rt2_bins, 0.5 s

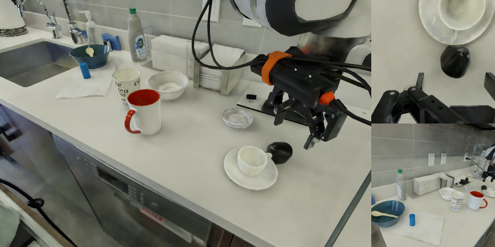R 471 -461 96, 2 -4 -100, 57 82 -2, 81. Camera 66 -431 398, 66 40 -63, 51 -86 0

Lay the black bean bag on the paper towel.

0 128 129 128 128 128 127 19
